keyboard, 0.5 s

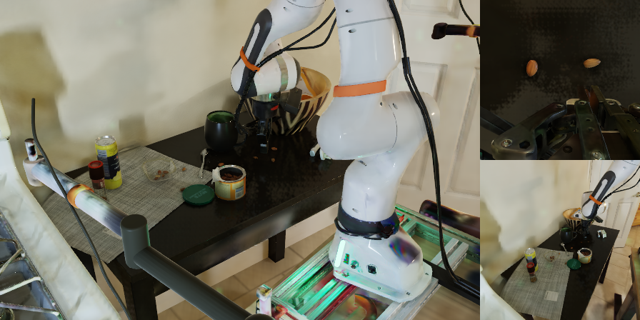R 70 807 1404, 1 100 -2, -20 -1 -98, 10. Camera 845, 0 52 86, 100 0 0

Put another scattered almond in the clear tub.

> a97 r30 s58 e25 x10
